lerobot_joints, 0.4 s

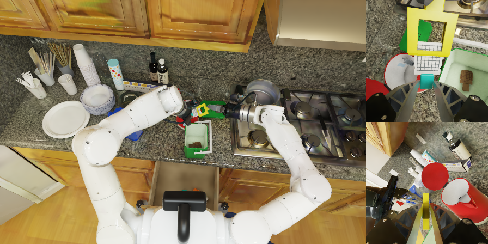R joints -3 -27 6 -81 118 46 29, 560 -111 253, 37 89 -27, 53 -45 -72, 10. L joints -51 -75 48 -85 -102 36 -25, 546 -20 203, 40 -32 -86, -89 -34 -29, 20. Camera -104 6 1113, 55 1 -83, 3 -100 1
{"right_j1.pos": -3.1, "right_j2.pos": -27.0, "right_j3.pos": 6.3, "right_j4.pos": -80.6, "right_j5.pos": 117.9, "right_j6.pos": 46.0, "right_j7.pos": 29.2, "right_grip.pos": 12, "left_j1.pos": -50.8, "left_j2.pos": -75.3, "left_j3.pos": 48.5, "left_j4.pos": -84.8, "left_j5.pos": -102.0, "left_j6.pos": 36.2, "left_j7.pos": -25.3, "left_grip.pos": 25}

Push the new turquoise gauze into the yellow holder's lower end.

{"right_j1.pos": -3.1, "right_j2.pos": -27.0, "right_j3.pos": 6.2, "right_j4.pos": -80.6, "right_j5.pos": 117.9, "right_j6.pos": 46.0, "right_j7.pos": 29.1, "right_grip.pos": 0, "left_j1.pos": -49.9, "left_j2.pos": -80.1, "left_j3.pos": 47.2, "left_j4.pos": -77.9, "left_j5.pos": -101.5, "left_j6.pos": 38.5, "left_j7.pos": -30.8, "left_grip.pos": 0}
